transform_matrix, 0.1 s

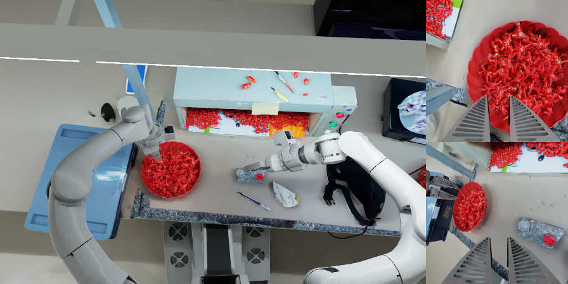R 450 -132 180, 11 61 -78, 23 -78 -58, 29. L 559 224 92, 0 -3 -100, -99 -17 0, 36. Camera 73 14 1308, 40 -1 -92, -5 -100 -1
right matrix: 0.968 0.226 0.108 0.450 0.114 -0.782 0.613 -0.132 0.223 -0.581 -0.783 0.180; gripper: 0.029
left matrix: 0.168 -0.986 0.005 0.559 -0.985 -0.169 -0.033 0.224 0.033 0.001 -0.999 0.092; gripper: 0.036

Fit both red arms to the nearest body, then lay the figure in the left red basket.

right matrix: 0.968 0.226 0.108 0.450 0.114 -0.782 0.612 -0.132 0.223 -0.580 -0.783 0.180; gripper: 0.030
left matrix: 0.170 -0.986 0.006 0.558 -0.985 -0.170 -0.032 0.225 0.033 -0.001 -0.999 0.107; gripper: 0.045
